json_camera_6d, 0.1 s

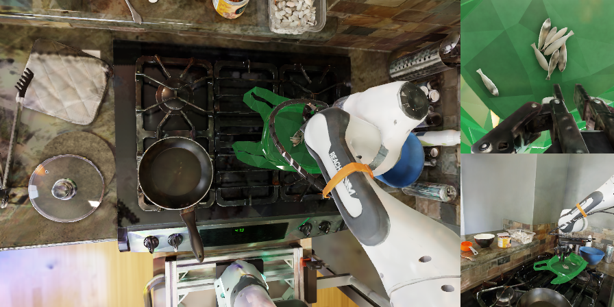R 239 -92 746, -21 -1 98, -71 -69 -16, 20. Camera 770, 21 1 -98
{"arm": {"position": [0.239, -0.092, 0.746], "rotation": [-0.672, 0.727, -0.138, -0.711, -0.686, -0.155], "gripper": 0.020}}

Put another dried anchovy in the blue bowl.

{"arm": {"position": [0.240, -0.095, 0.756], "rotation": [-0.666, 0.734, -0.135, -0.716, -0.679, -0.159], "gripper": 0.020}}
